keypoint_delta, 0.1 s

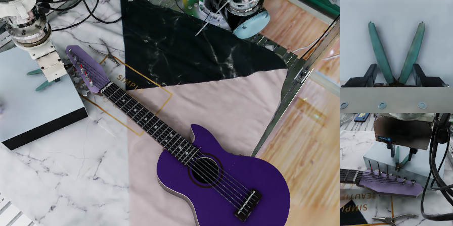R -288 678 479, 1 100 0, -56 0 83, 52. Camera 758, 5 88 47, 100 -6 0

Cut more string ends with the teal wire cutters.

R501498492505500509510500502
